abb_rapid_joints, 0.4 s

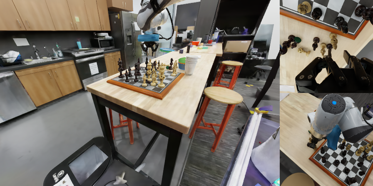R joints -7 37 -10 -76 -8 127 47, 757 -232 117, 17 -26 -95, 85 53 1, 40. Camera 152 424 271, 65 -58 -49, -67 -74 -3
MoveAbsJ [-6.8,36.5,-9.9,-75.6,-7.5,126.9,47.3], vmax, fine, tool0;
g_MoveTo 39.6;

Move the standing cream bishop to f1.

MoveAbsJ [-6.9,37.0,-10.2,-74.5,-7.6,126.1,47.1], vmax, fine, tool0;
g_MoveTo 40.0;
